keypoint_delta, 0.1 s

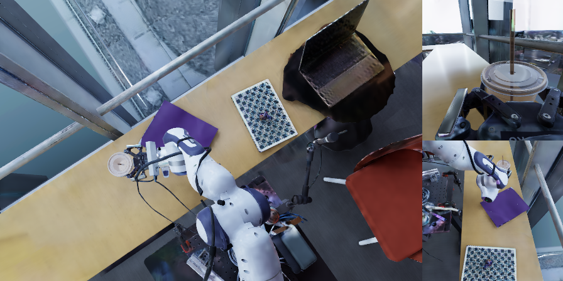R -362 1306 97, -99 7 -15, -15 0 99, 87. Camera 1430, 1 99 15, 100 -1 0

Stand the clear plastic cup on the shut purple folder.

R531494511503501493499502501
